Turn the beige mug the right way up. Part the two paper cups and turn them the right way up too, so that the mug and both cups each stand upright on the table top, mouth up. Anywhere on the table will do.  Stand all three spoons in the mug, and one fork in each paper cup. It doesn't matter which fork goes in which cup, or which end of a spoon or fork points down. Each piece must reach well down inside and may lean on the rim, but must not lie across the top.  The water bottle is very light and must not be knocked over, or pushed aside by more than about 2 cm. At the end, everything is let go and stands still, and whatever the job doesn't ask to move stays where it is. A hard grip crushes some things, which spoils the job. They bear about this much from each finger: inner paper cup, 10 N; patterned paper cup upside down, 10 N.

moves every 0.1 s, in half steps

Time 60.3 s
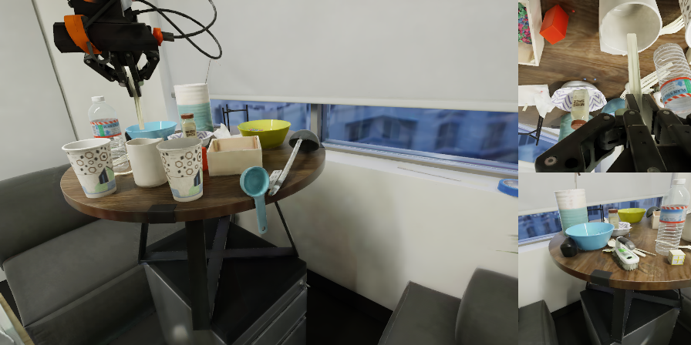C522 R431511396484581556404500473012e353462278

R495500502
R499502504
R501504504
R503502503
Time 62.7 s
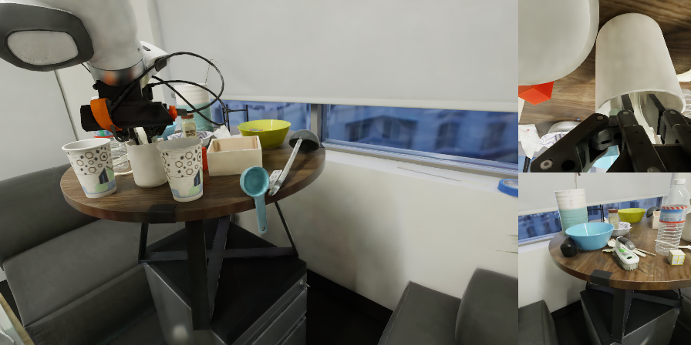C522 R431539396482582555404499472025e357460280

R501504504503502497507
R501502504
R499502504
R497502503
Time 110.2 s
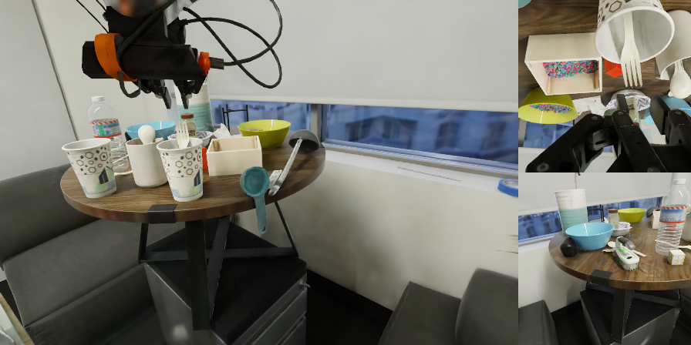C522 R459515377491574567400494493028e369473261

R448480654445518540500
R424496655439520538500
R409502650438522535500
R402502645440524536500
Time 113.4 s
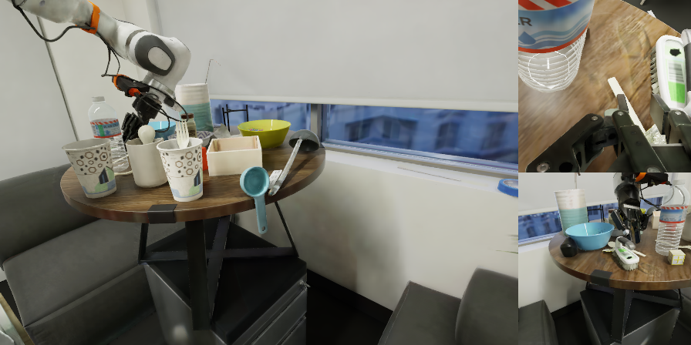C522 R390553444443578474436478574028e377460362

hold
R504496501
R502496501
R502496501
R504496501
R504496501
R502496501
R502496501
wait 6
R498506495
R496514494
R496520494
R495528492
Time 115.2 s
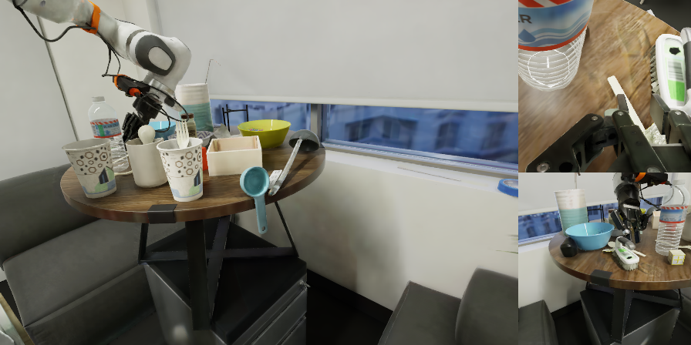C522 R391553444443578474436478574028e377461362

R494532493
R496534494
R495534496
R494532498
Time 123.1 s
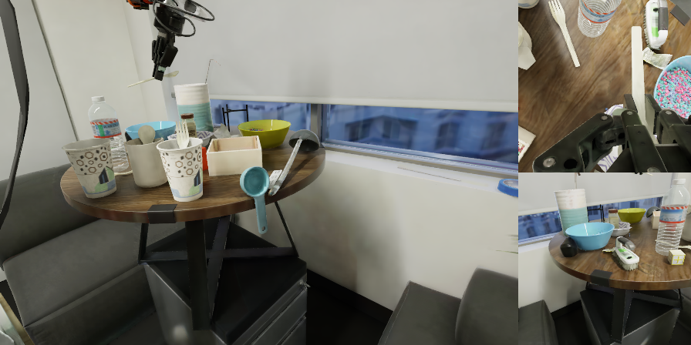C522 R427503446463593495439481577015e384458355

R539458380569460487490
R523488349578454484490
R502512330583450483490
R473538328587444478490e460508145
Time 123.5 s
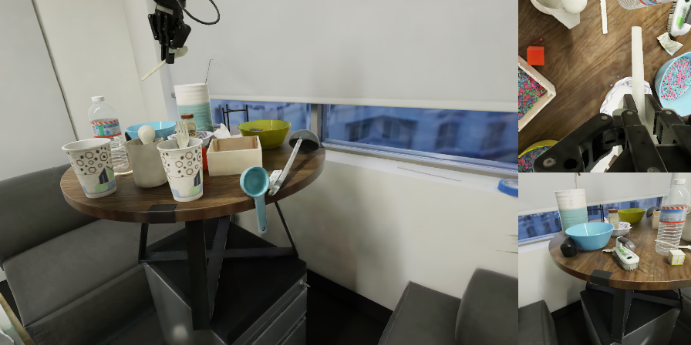C522 R440495431474595517424469558015e382450330

R447564330586440474490e448554142
R423588344584440467490
R404606361580442461490
R392610393570448460490
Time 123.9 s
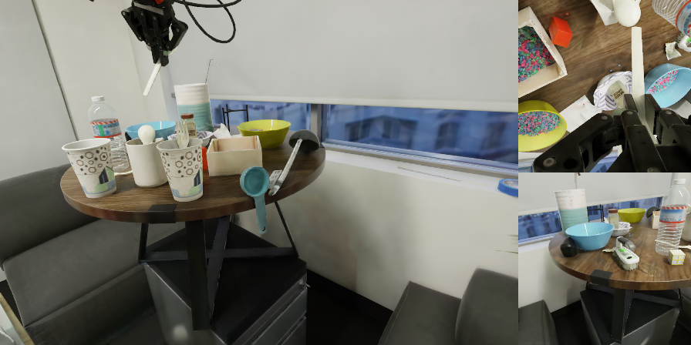C522 R444496407482586548408468522015e376455287

R393604420563456461490
R415574454553466466490
R438544471544476472490
R460520487530486481490
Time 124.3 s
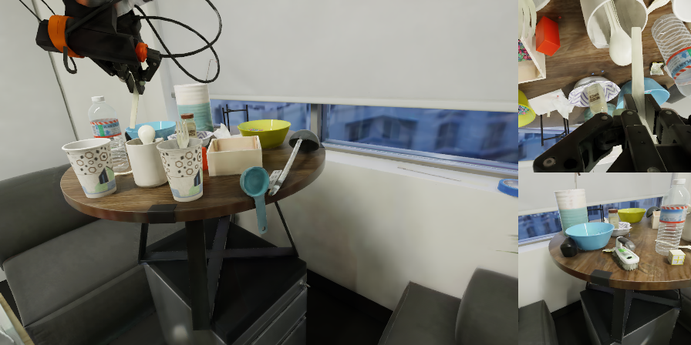C522 R432509395483574565402481496015e368474261

R475510497521494489490
R487504506514498492490
R495506509508500495490
R497506508507500494490
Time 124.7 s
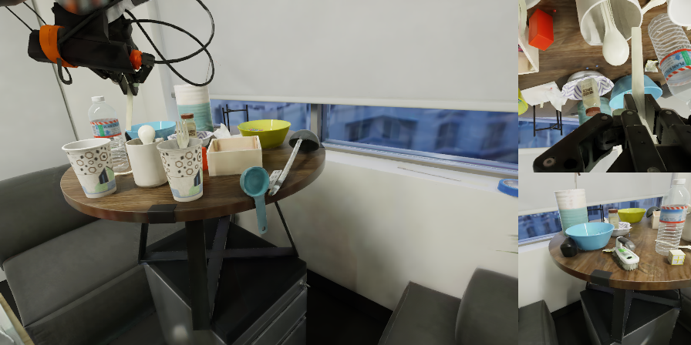C522 R430509394483571568402484493015e366478257

R499506508506500496490
R498506506506500496490
R497504503
hold
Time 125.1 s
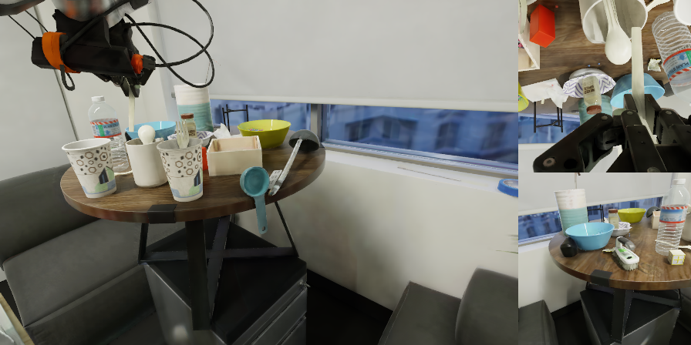C522 R430510395485570570401486492015e366479256

hold
hold
hold
hold
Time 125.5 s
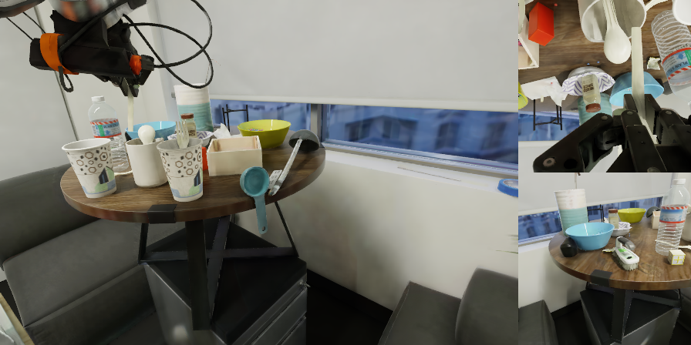C522 R430510395485569570401486492015e366480255

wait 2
R502518501
R502534501
R502566501
R504588501
R504596499
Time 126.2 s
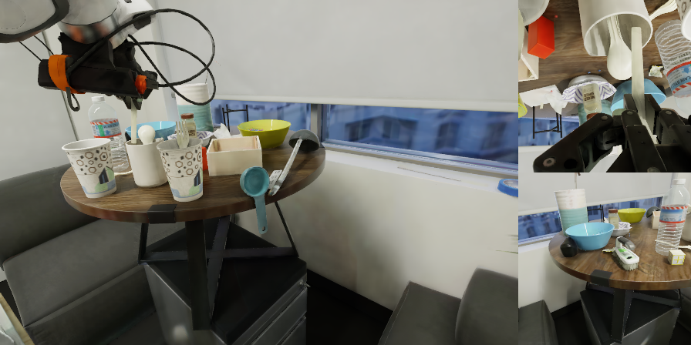C522 R430519395484569570401486492015e366481255

R503594499
R504578499
R504566499
R506552500
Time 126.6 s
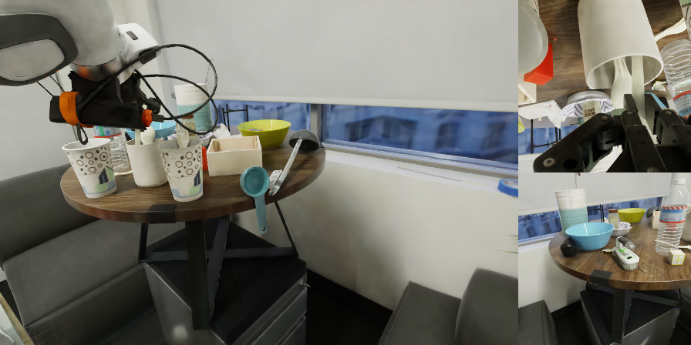C522 R429530395484569571401486491015e367481255

R509544499
R509532499
R510522497
R510516497496502499514
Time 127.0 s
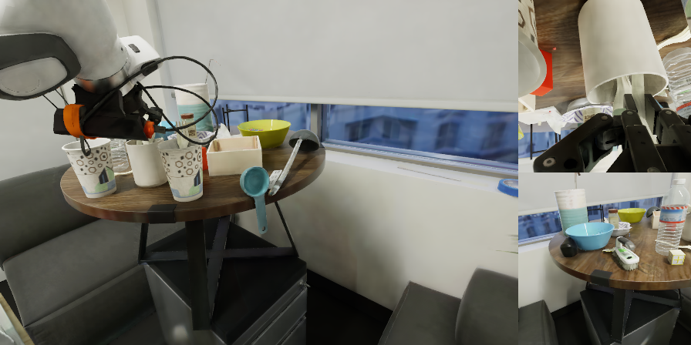C522 R429533396484569571401486491015e367481255

R511512498496502499514
R511510498496502501514
R510510497496502501505
R510510497
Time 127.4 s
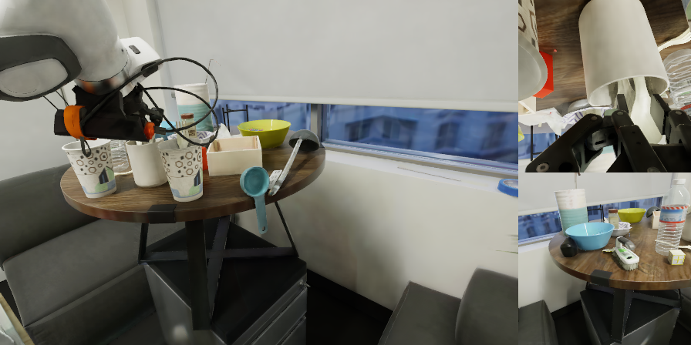C522 R429534395484569570401486492029e367480255

R510508497
R509504499
R506500500
R504496499
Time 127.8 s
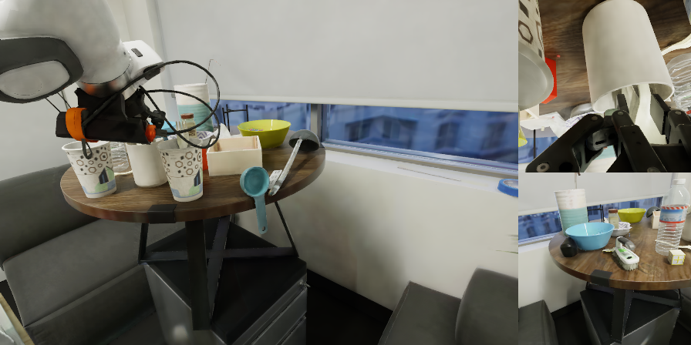C522 R430535395485570570401486493028e367479256

R502494501
R502494501
R500496500
R497496501
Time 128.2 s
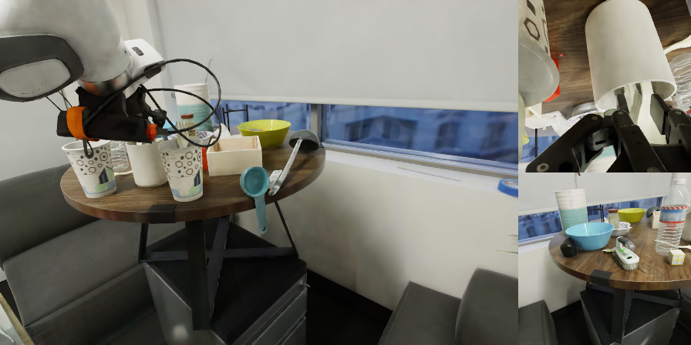C522 R431535395485570570401486493028e367479256

R497498501
R496498501
R496498501
R498480493
R498460487
R501420473
R503386463
R515382499479508511500
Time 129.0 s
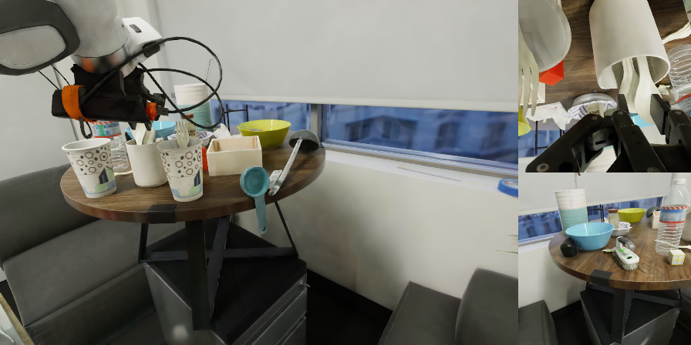C522 R432528393485571569401488491028e366479256

R524390541458514521500
R518424596434520529500
R514456642414524532500
R497502661400528529500
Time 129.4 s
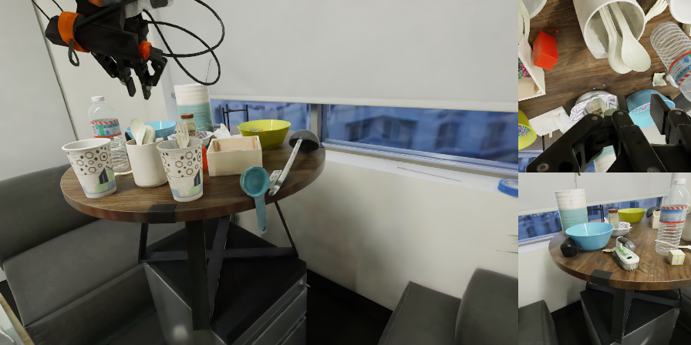C522 R433512398481581555403476501028e372468267

R483538662393532525500
R472596628388536515500
R468634595389538506500
R468644563397538501500
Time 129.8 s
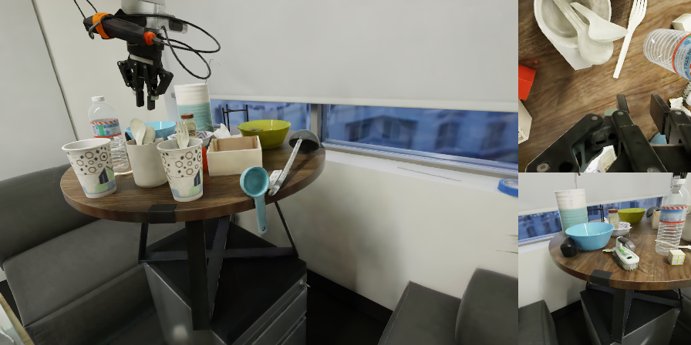C522 R426521418476596512407474527028e379450308

R470634540407538498500
R477606528422534497500
R481584523433532497500
R487556519450526497500
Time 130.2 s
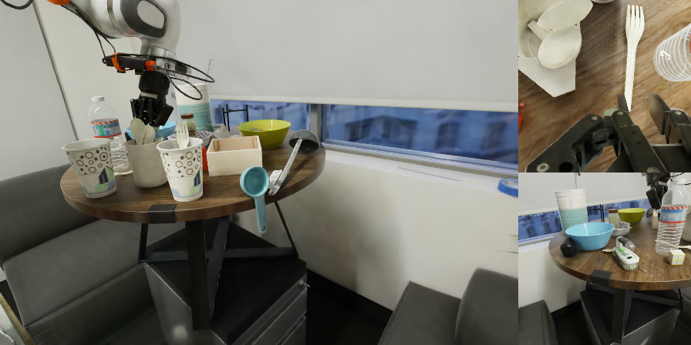C522 R419543423475592471413492548028e379452341

R492536516461522496500
R498512510475516497500
R500496506486514497500
R501486503494512498500
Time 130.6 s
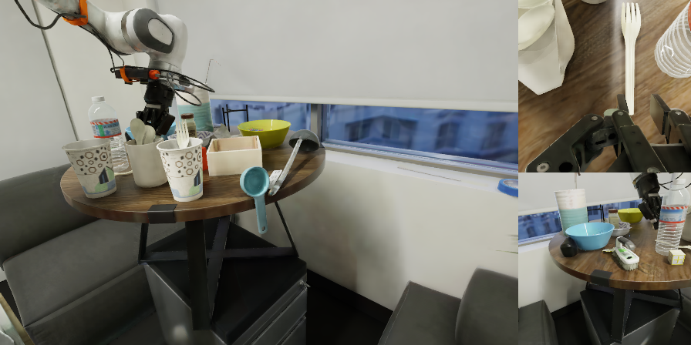C522 R418548425475589461414498552028e379456352

R501482498496510499500
R501482496496510499500
R499484496496510499500
R501488496498508499500
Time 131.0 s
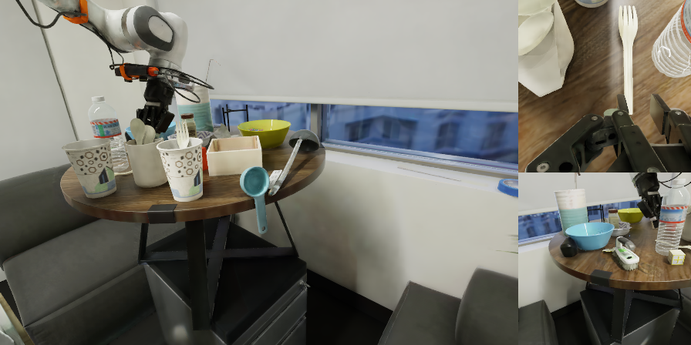C522 R418547425474588460416500554028e379456353

R501494496
R501498496
hold
hold
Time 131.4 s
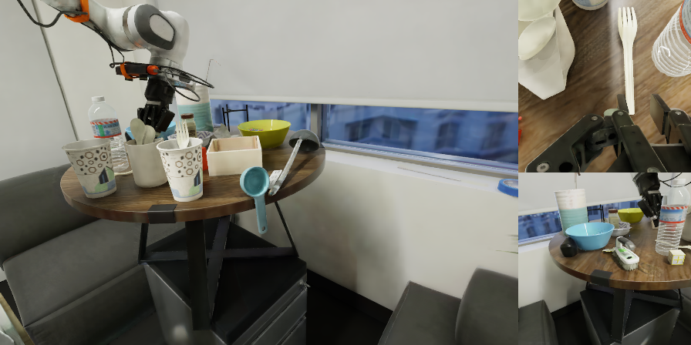C522 R419546425474588461417500556028e379456352

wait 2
R490518492
R485536484500496500500
R485550484
R487560489
R493560495
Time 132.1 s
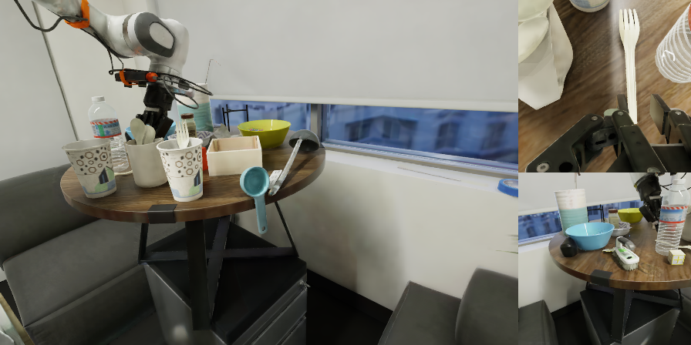C522 R417550423473587459417500556028e379456353

R496554501505498498500
R497548503505498498500
R499544504505496498500
R498538506505496498500
